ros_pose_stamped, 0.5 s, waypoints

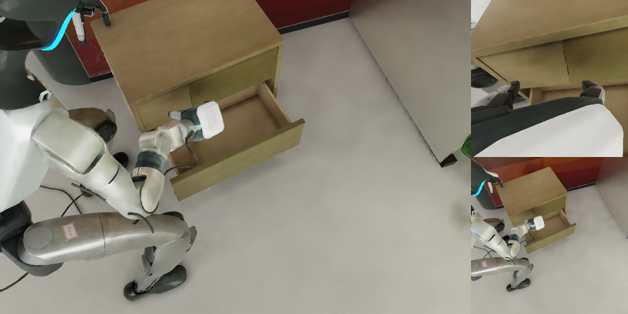R 321 -52 413, 20 82 -54, 88 -39 -26, 93, tips -14 80 182, -10 189 173, -18 119 111, -38 113 100, -60 114 95. L 323 279 492, -20 -31 -93, 92 27 -29, 98, tips -3 71 183, -7 187 180, 3 113 110, 24 115 104, 44 119 101. Camera -76 -529 1346, 34 28 -90, 61 -79 -1
right_pose: {position: {x: 0.3214, y: -0.0524, z: 0.4134}, orientation: {x: -0.768, y: -0.425, z: -0.326, w: 0.350}}
right_gripper: {position: 0.0934}
right_thumb: {thumb_x: -0.0139, thumb_y: 0.0800, thumb_z: 0.1816}
right_index: {index_x: -0.0101, index_y: 0.1888, index_z: 0.1733}
right_middle: {middle_x: -0.0179, middle_y: 0.1187, middle_z: 0.1108}
right_ring: {ring_x: -0.0375, ring_y: 0.1125, ring_z: 0.0998}
right_little: {little_x: -0.0597, little_y: 0.1136, little_z: 0.0948}
left_pose: {position: {x: 0.3230, y: 0.2794, z: 0.4918}, orientation: {x: 0.574, y: 0.797, z: -0.189, w: 0.010}}
left_gripper: {position: 0.0981}
left_thumb: {thumb_x: -0.0031, thumb_y: 0.0709, thumb_z: 0.1825}
left_index: {index_x: -0.0071, index_y: 0.1867, index_z: 0.1800}
left_middle: {middle_x: 0.0034, middle_y: 0.1130, middle_z: 0.1102}
left_ring: {ring_x: 0.0239, ring_y: 0.1154, ring_z: 0.1040}
left_little: {little_x: 0.0442, little_y: 0.1195, little_z: 0.1011}

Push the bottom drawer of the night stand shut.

right_pose: {position: {x: 0.2756, y: -0.1251, z: 0.3973}, orientation: {x: -0.782, y: -0.408, z: -0.295, w: 0.366}}
right_gripper: {position: 0.0948}
right_thumb: {thumb_x: -0.0139, thumb_y: 0.0803, thumb_z: 0.1816}
right_index: {index_x: -0.0102, index_y: 0.1882, index_z: 0.1735}
left_pose: {position: {x: 0.2998, y: 0.2835, z: 0.4730}, orientation: {x: 0.556, y: 0.804, z: -0.210, w: -0.020}}
left_gripper: {position: 0.0990}
left_index: {index_x: -0.0072, index_y: 0.1875, index_z: 0.1798}
